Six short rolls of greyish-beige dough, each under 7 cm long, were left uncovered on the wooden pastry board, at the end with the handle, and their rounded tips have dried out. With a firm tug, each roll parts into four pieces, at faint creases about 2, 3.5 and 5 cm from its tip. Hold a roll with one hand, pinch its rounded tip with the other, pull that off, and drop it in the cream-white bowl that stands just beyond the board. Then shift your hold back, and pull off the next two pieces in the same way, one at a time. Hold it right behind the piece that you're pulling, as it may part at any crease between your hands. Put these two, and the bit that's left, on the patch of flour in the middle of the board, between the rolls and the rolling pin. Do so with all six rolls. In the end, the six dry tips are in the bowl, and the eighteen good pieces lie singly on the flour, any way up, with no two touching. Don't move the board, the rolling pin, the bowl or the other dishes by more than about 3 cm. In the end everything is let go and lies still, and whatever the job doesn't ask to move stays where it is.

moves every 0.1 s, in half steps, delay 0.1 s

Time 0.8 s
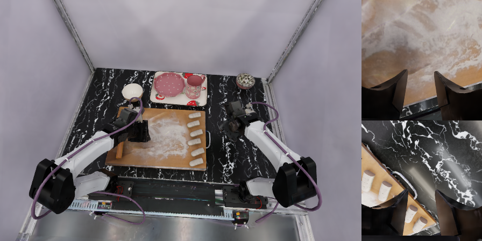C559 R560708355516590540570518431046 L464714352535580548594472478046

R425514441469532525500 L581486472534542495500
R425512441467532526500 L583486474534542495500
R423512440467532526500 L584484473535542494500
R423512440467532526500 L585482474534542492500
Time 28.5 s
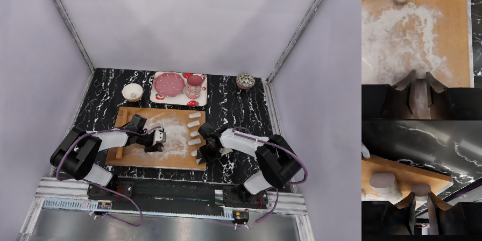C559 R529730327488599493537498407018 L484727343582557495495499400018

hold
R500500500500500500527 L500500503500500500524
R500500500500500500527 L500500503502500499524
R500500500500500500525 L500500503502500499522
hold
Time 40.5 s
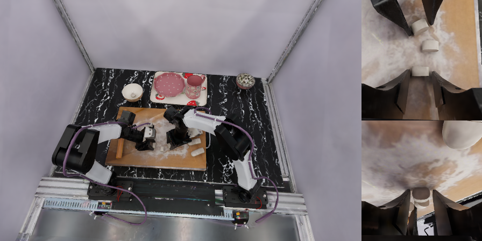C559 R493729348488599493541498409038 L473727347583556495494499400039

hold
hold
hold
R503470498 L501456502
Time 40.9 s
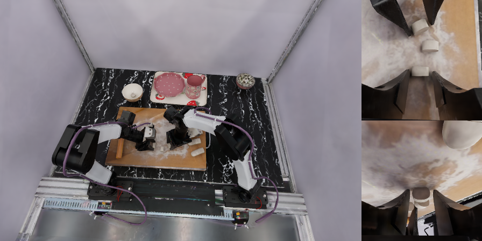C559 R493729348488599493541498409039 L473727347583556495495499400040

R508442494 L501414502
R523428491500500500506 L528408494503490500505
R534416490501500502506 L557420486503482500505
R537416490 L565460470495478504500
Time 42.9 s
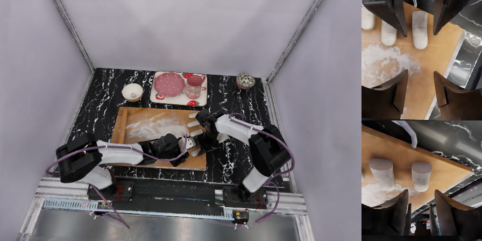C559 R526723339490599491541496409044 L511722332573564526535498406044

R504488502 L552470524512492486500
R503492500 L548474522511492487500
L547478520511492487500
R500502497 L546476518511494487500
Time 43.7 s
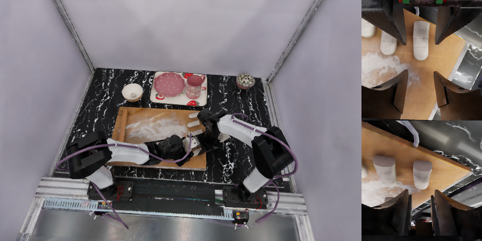C559 R527722339488599493542499409044 L515723334572563530540498408044

L532468513512498489500
L527474513508498491500
L514484509505498494500
L506494505
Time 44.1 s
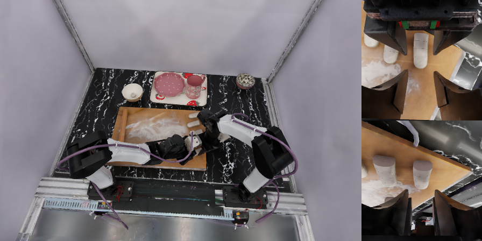C559 R527722339488599493542499409044 L519720335574558533540500408044

hold
L497504500
L499504498
L498504497
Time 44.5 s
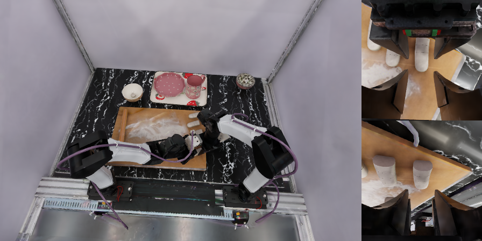C559 R527722339488599493542499409044 L520719336575557534541501409044

L498504497
L498502497
L498502497
L499502498
L499502498
L499502498
hold
L497502500
hold
L497504500
hold
L497502500
L497502500
R502512499 L508512504
R503520500 L516518505
R503526500 L523524508
R499526506 L530512510503502498500
R497518510 L531492512504502492500
R496516511 L530486510504502489500
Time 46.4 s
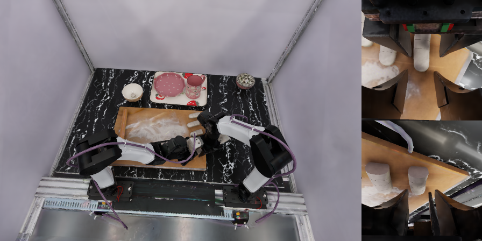C559 R528725338489599491542497409044 L520726336572562533541501409044

R497518510 L523490508504502489500
R499522508 L519498506504502492500
R499524508 L516504505502502493500
R498522511 L512504503504502495500
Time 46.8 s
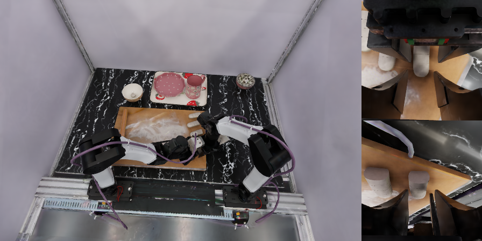C559 R528727338489599491541497409044 L522726337573560533541501409044

R496514511 L511500504504502495500
R497508510 L510496503504502495500
R497504510 L508494501
R498504507 L506496501
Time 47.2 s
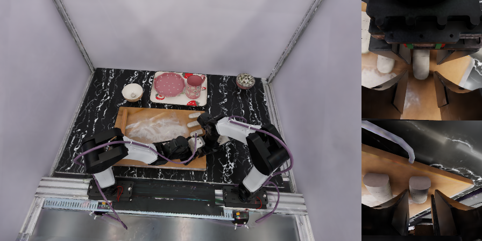C559 R528729338489599492541497409044 L523727337573559533541501409044

R498504507 L506498501
R498504507 L504498499
R499504506
R500504503
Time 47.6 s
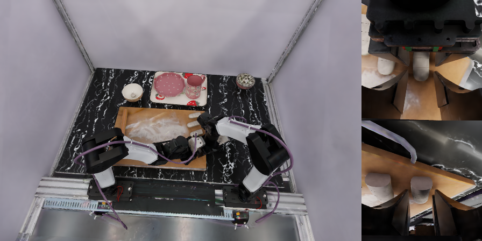C559 R527729339488599493541498409044 L523726337574558534541501409044

hold
L497504500
L496504498
L496504498
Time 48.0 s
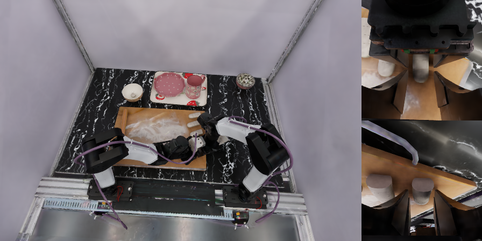C559 R527729339488599493541499409044 L524726337575557534540502408044

L496504498
L497504500
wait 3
R500500500500500500460 L499502498498500501460
R500500500500500500460 L499502498498500501460
R500500500500500500467 L498502501498500501469
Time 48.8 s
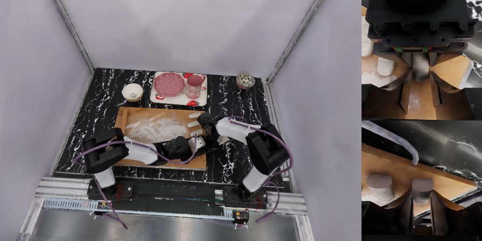C559 R527729339488599493542499409025 L524726337575557534540502408024

R500500500500500500483 L499500498498500501485
R500500500500500500483 L499500498498500501485
R500500500500500500483 L499500498498500501485
R509488506 L478480491
R519476509 L459460481
R524472512 L434450471
R535474517504500495490 L418444466
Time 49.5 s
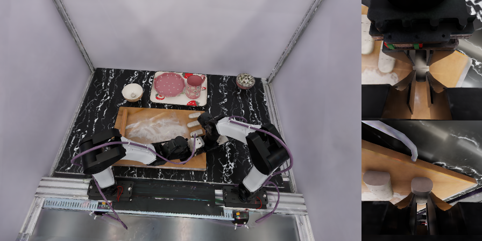C559 R525728338482598490543498410018 L522724336575557533540501408017

R556486526508504484490 L412448461
R574506533511506472490 L404458461
R577518530511508467490 L404462464496498505490
R536506506504500482490 L415468496
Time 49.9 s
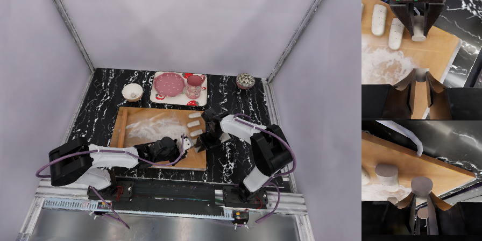C559 R531725342483598493540500408018 L508713330576555534540501408017

R514500495500496490490 L415482523498494507490
R508498494500498493490 L419492542497492510490
R495498489 L426498555497492510490
R478498487 L437498559496494508490
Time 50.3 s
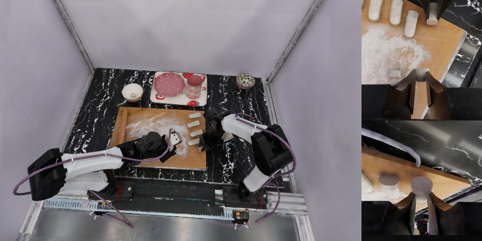C559 R532726342486599493540499408018 L498709334575555536544500410017

R464496482 L443496567498494507490
R469496488 L449486570500494503490
R480496497 L457476574503494500490
R490496507501506502490 L462468577504494499490
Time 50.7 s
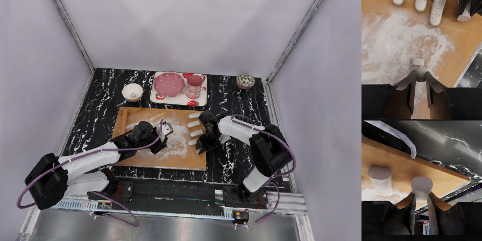C559 R528726339488599492544498410018 L488711345569560540550499414017

R493496508 L463466582504494499490
R493496508 L462466583504494499490
R493496508 L460468581504494499490
R493496508 L459468580504494499490
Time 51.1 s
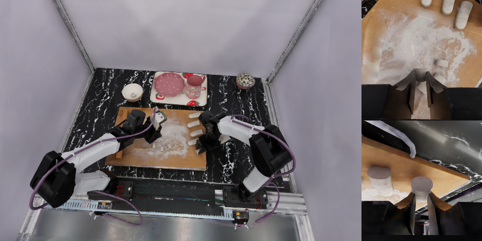C559 R528726339488599492542498409018 L479709359565561545557499418017

R493496508 L459468580504494499490
R495496506 L459468582504494499490
R495494506 L457468584504494499490
R494494505 L457470584504494499490
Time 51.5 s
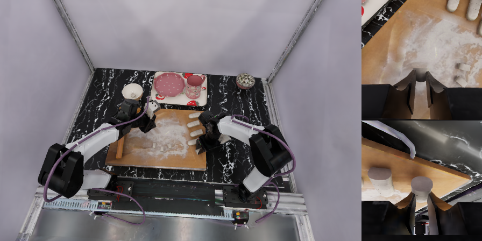C559 R528726339488599492541498409018 L472707371562561549562499422017

R495496504 L456470582504494499490
L454470583503492500490
L453470582503492500490
L453470582503492500490
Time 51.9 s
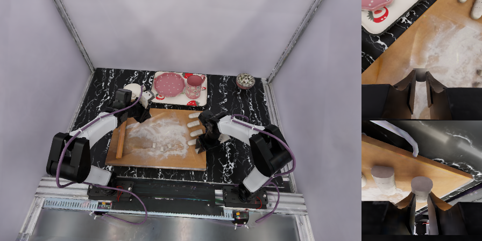C559 R528725339487599493541498409018 L465705384558562552567499426017

L452474580502492499490
L450476581502490499490
L450476581502490499490
L450478581503490500490
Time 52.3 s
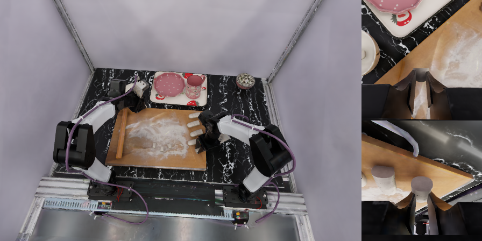C559 R528725340487599493541499409018 L458704395555562555571499430017

L452478583503490500490
L450480581501490502490
L449482582501488502490
L446482582501488502490
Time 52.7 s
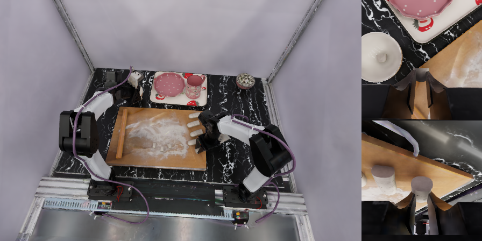C559 R528725340487599493541499409018 L451703408551563559576499435017

L445484580501488502490
R500506500 L447500574501492502490
R500512500 L452514563
R502516499 L460524550
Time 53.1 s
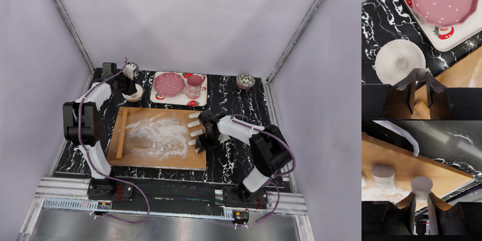C559 R528725340487599493541499409018 L444704420548563561579500439017

R502520496 L470522540
R505522494 L481514529
R507524490 L488504521506500498490
R509522488495500496490 L493500518509500498490
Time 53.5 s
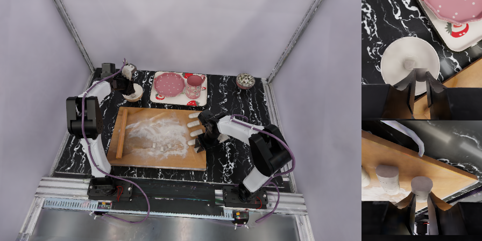C559 R527726341486599495541501409018 L440711424546566559580498440017

R508522487495500496490 L493500518509500498490
R509520486495500496490 L492506513507500500490
R509520486495500496490 L493516508
R509520486495500496490 L494520505
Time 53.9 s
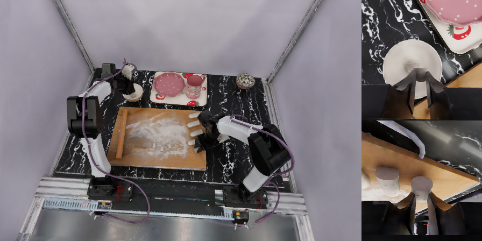C559 R527727341486599495541501409018 L440711426546564561580499440017

R509520486495500496490 L494518505
R509518486495500496490 L493510508
R509518486495500496490 L493504508
R509516486495500496490 L493500508
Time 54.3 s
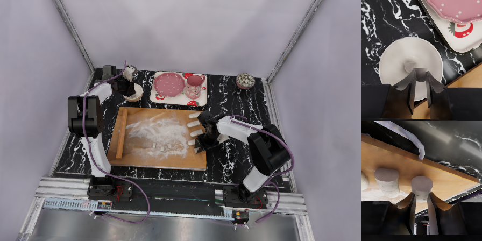C559 R527727341486599495541501409018 L440714425546565561580499440017

R509516486495500496490 L493498508
R509514488495500496490 L494500505
R505508494 L494500505
L492500503
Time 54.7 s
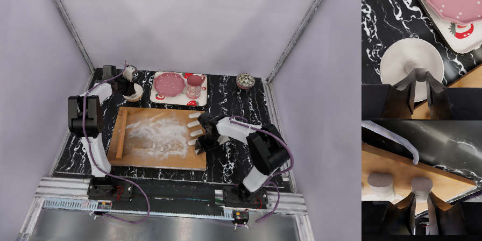C559 R527729339487599493541499409018 L440714426546564561580500440017

L494500502
hold
hold
hold
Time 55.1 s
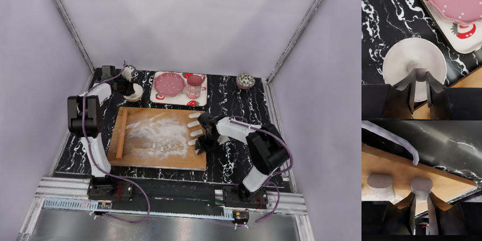C559 R527729339487599493541499409018 L439714426546563562580500440017

hold
R500500500500500500528 L502500499499500498530
R500500500500500500528 L502500499499500498530
R500500500500500500525 L500500500500500500527
hold
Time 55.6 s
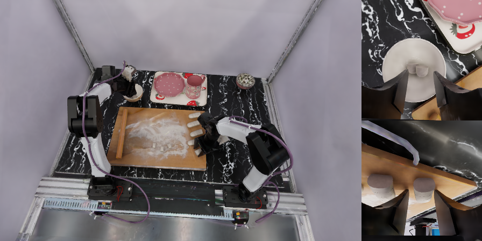C559 R527729339487599493541499409045 L439714426547563562580500440045

hold
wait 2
R515488507 L504472495
R527476513500498500500 L506442491
R527478513 L521432467500502500500
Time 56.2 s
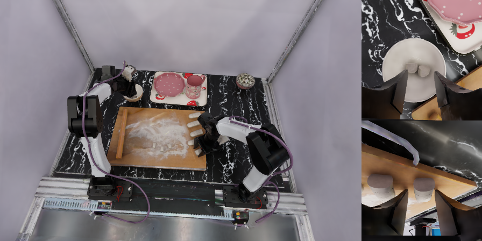C559 R528729339487599493542499409045 L439714426547563562580500440045

R520478510 L535420447502504499500
R508478511 L542412439507506500500
R501478512 L553430424506508498500
R499478513 L560456419503510498500
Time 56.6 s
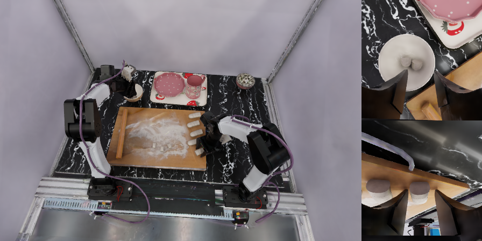C559 R530729339489599491542496409045 L441707420548563561579500438045

R501478514 L560478413500512497500
R499478513 L563484417502512499500
R500482510 L565474423506510498500
R499490506 L567468429510510497500
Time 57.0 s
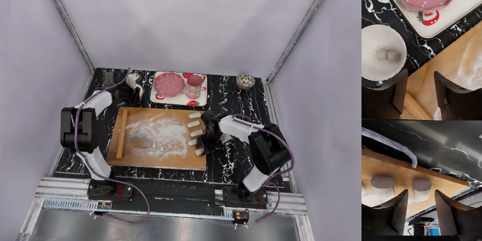C559 R530727341487599493543499410045 L450708404553565555574497433045

L566470434510510497500
L565474440510508497500
L565482443509506498500
L566486441509506498500
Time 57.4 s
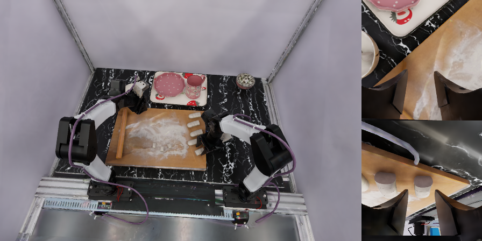C559 R530726341487599493543499410045 L461708392558563551568497427045

L566486441509504498500
L565484443509504498500
L563484444510504497500
L561486445509502496500
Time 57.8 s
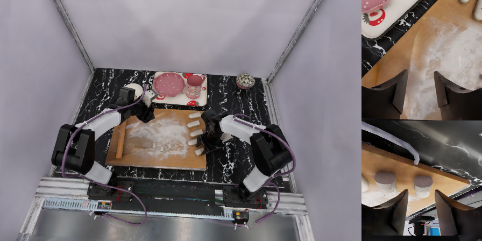C559 R530726341487599493543499410045 L471709381562563547563498422045

L561488445509502496500
L562488447508502497500
L564488445508502497500
L562488447509502496500
